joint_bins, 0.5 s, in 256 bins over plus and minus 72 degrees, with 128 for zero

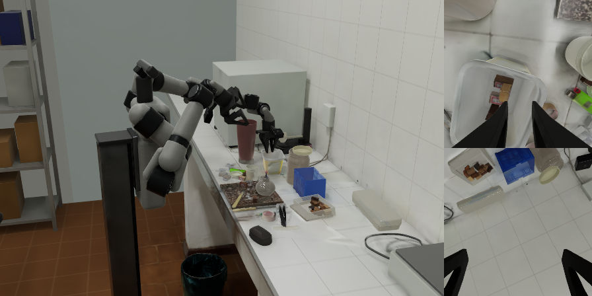R joints 43 74 126 -137 31 -39 -90, 277 -251 383, 78 4 -63, 29 86 41, 89. L joints -66 22 -59 -80 -7 42 -77, 540 42 114, 1 -13 -99, -100 4 -2, 23. Camera -368 -1632 814, 35 87 -34, 93 -38 0

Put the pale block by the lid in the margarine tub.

128 128 128 128 128 128 128 252 180 174 159 39 185 174 205 63
